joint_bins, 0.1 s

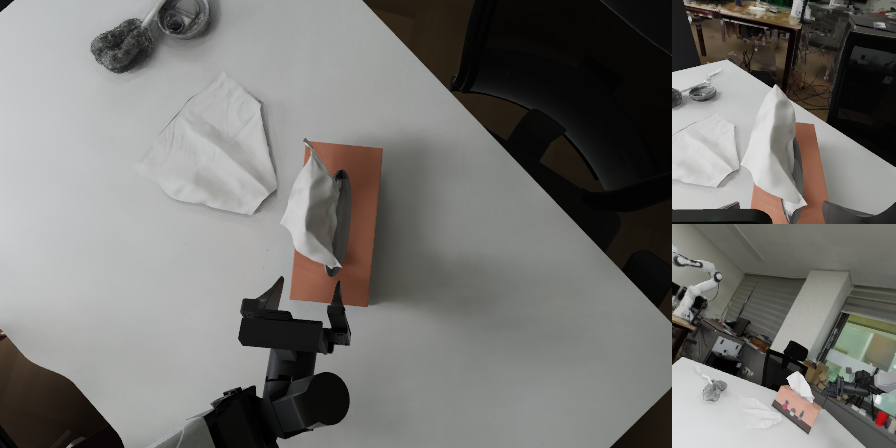R joints -19 129 97 -5 -55 -40, 569 -62 214, 69 63 -35, 70 -70 13, 74. Camera 588 -94 1220, 6 7 -100, 76 -64 0

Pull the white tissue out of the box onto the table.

128 129 128 130 127 129 255
